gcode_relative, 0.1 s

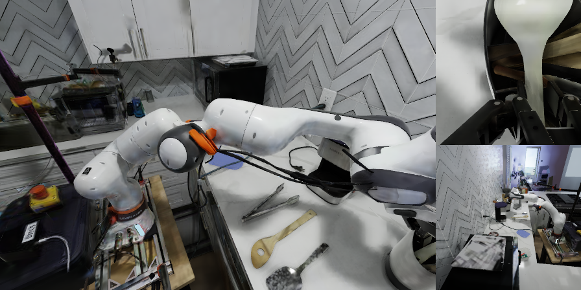R 650 -607 135, 41 -22 -88, -22 -97 13, 29. Camera 115 -564 573, 36 74 -57, 89 -45 -2

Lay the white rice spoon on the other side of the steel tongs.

G91 G1 X0.0 Y0.0 Z0.0 A0.0 B0.0 C0.0 S25.6
